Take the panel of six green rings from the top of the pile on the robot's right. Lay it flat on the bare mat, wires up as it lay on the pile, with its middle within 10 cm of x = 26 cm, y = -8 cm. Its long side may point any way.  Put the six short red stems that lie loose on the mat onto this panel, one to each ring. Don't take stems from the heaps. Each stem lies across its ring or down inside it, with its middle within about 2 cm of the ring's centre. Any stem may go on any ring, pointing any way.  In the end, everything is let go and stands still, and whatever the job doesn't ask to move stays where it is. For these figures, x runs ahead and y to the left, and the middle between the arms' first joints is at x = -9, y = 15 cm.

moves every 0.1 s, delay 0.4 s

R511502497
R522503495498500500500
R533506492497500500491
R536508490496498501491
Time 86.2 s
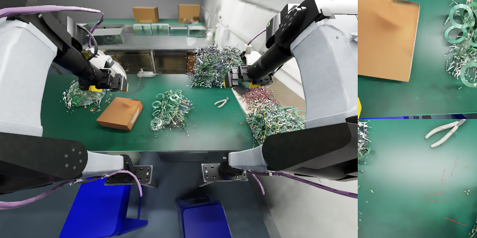C553 R567567342499588548600499504093 L434568339503589545600498497093

R524507490496496502495
R523506489496494502492
R524505488496493503492
R529504487496495503500
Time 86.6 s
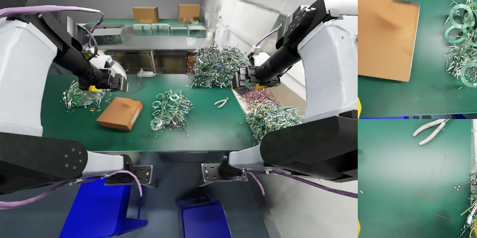C553 R576567341502588547600498499087 L434568339503589545600498497093

R531503487497495502492
R529502487497494502492
R528502487497494503500
R530502488497494503493
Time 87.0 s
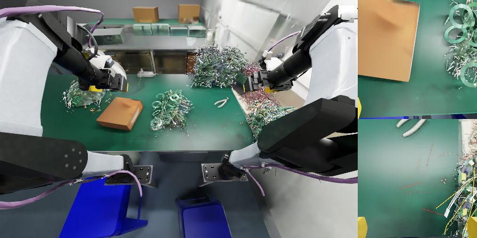C553 R588571338503590543600498497078 L434568339503589545600498497093

R530503488497494503493
R528503488498494503500
R526503488498494503493
R522502489499494502493
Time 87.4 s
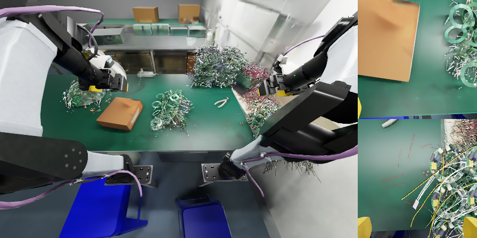C553 R602573335504592540600498496069 L434568339503589545600498497093

R518501491500495502500
R513500493500496502500
R509499495501496503495
R506499496501496503494
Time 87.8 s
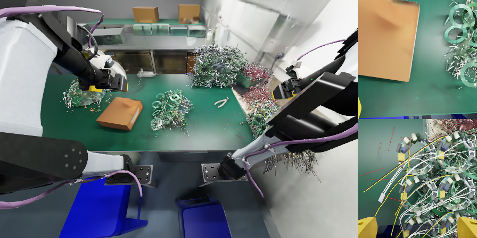C553 R616575331504593537600497497059 L434568339503589545600498497093

R504499496501497503500
R502499496501497504500
R501499497501497504500
R501499497501498504500
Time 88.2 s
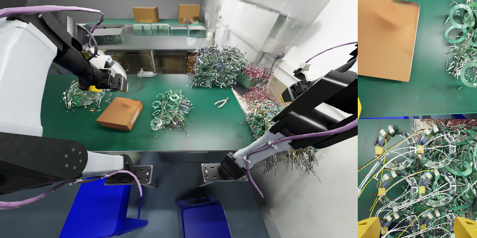C553 R623576329506593537600494498054 L434568339503589545600498497093

R500500497500498504500
R499499497501498504500
R496498498501498504500
R494498498501498504500
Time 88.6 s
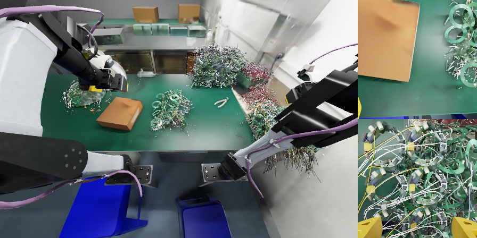C553 R627576328507593536600493499052 L434568339503589545600498497093

R493498499501498504500
R493498499501498504500
R493498499501498504500
R494498499501499504500
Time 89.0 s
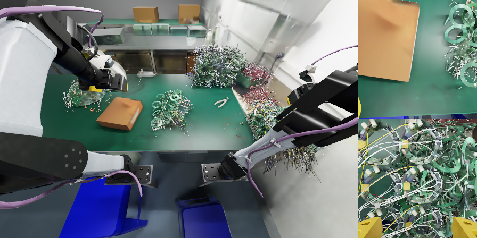C553 R629577327507593536600493499052 L434568339503589545600498497093

R495500499500499503500
R496500500
R498500500
hold
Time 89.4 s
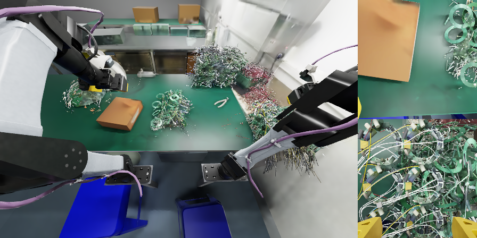C553 R628576327505593537600494500052 L434568339503589545600498497093

hold
hold
R500504502496500499500
R499508504492501498500
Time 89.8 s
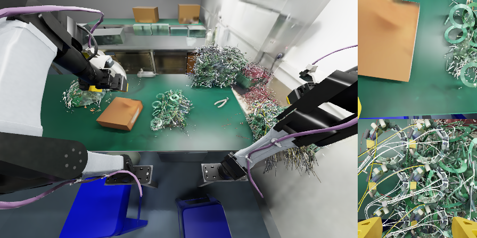C553 R627576327503593537600497501052 L434568339503589545600498497093

R499514505487502496500
R498518507482503495500
R500523505479504494500
R503525501479506495500
R505522497482506495500
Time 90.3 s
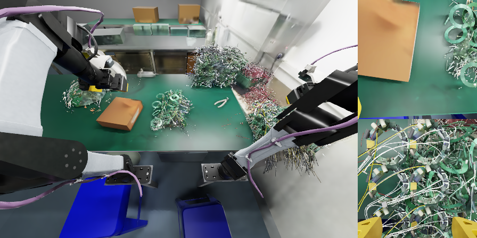C553 R627577328502594535600497502052 L434568339503589545600498497093

R505518494485506496500
R504516492488505497500
R503516493489504498500
R502517493490504500500
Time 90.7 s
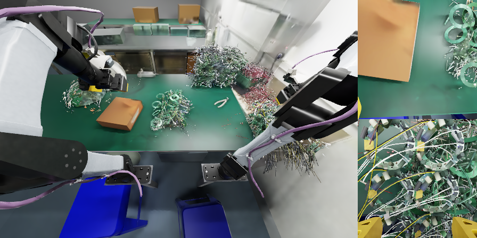C553 R625583333503598521600496504052 L434568339503589545600498497093

R501518494490503500500
R500519494490503501500
R499518494491502501500
R499515494492502500500
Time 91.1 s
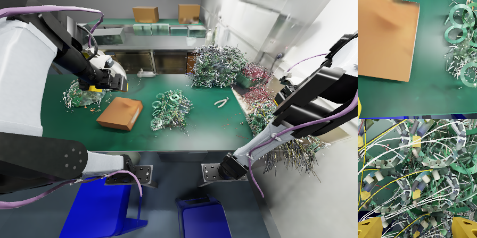C553 R625586332505599514600494502052 L434568339503589545600498497093

R499512494492502499500
R500509494493502499500
R500509495494502499500
R500508495494502499500
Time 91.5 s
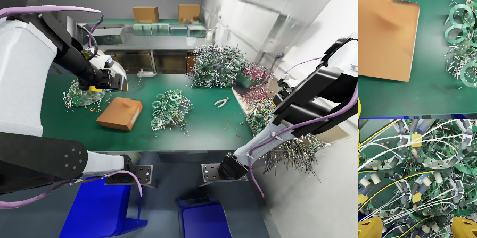C553 R626589332503599511600497502052 L434568339503589545600498497093

R500508495494502499500
R500507495495502499500
R501506496496502499500
R501503498
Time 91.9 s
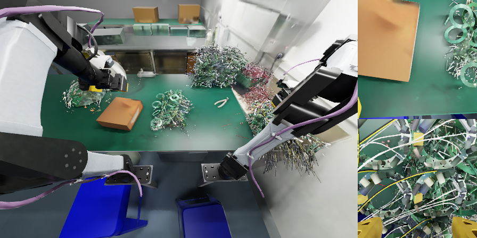C553 R625590332503600510600497502052 L434568339503589545600498497093

hold
hold
hold
hold
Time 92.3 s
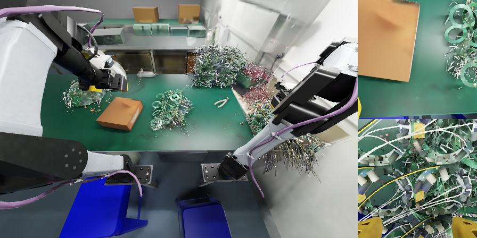C553 R625592331503600505600497500052 L434568339503589545600498497093

hold
R500507501499499502500
R500515501497499504500
R500522501496499505500
R500525501497499504500
R501521501
R503517503
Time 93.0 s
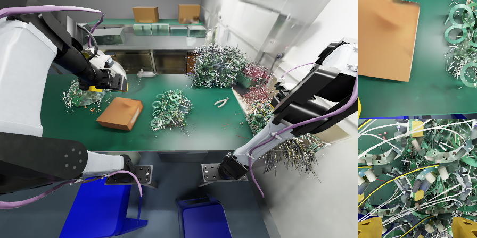C553 R625592330503600503600497499052 L434568339503589545600498497093

R505512505503499498500
R506508506504499497500
R505503505504499497500
R504501504504499497500
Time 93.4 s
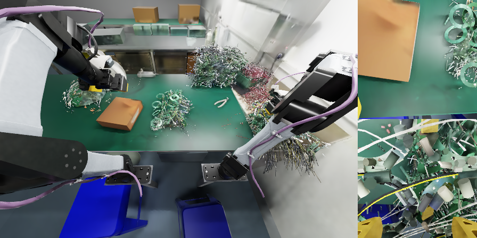C553 R624601329496600497600504499052 L434568339503589545600498497093

R504498504503499497495
R504495504503499497495
R503495503503499498490
R502495503503499498490
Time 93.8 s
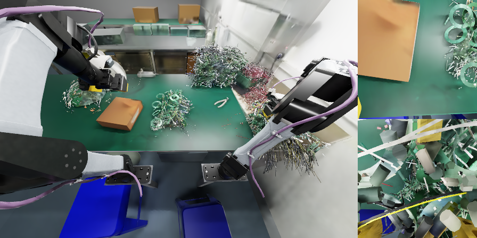C553 R624605330496600497600504499052 L434568339503589545600498497093

R502494503503499498490
R502494503503499498490
R502495502503499498490
R502495501503499498490
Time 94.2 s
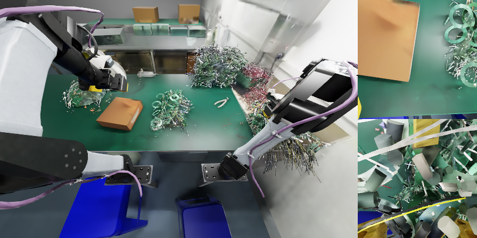C553 R624606330497600497600503499042 L434568339503589545600498497093

R502495501502500498490
R502495500502501498490
R502495500502501498495
R501495500502501498495
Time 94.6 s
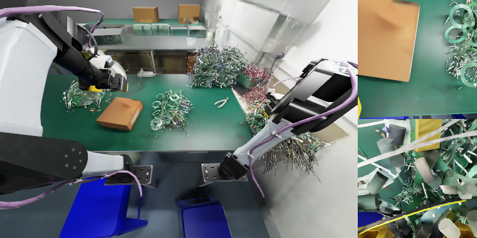C553 R624606330497600498600503500031 L434568339503589545600498497093

R500491500501500499495
R500487500501500499505
R499479499
R499471499
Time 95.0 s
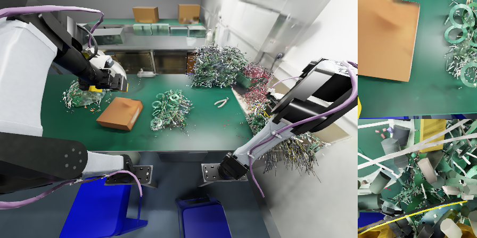C553 R625606331498600499600502501030 L434568339503589545600498497093

R497465497501500499500
R494467494501500499500
R491479492
R491485492
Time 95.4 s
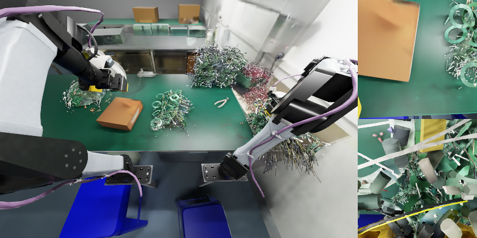C553 R626603332501600502600499501029 L434568339503589545600498497093

R492489493
R493491494
R494492494
R494492494
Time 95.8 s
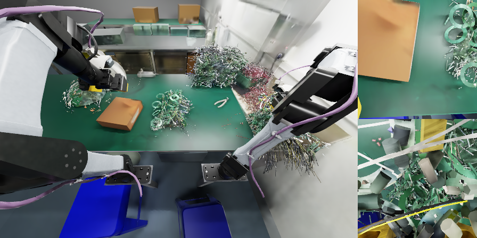C553 R627595333505600505600495501029 L434568339503589545600498497093

R495494495
R496496497
R497498498
hold
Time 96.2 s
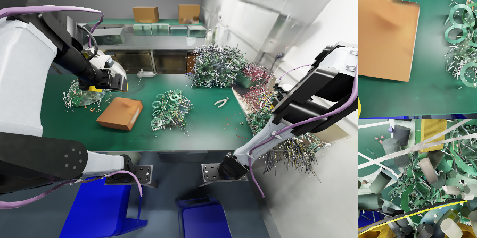C553 R626594332504600504600496501029 L434568339503589545600498497093

hold
hold
hold
R491500504
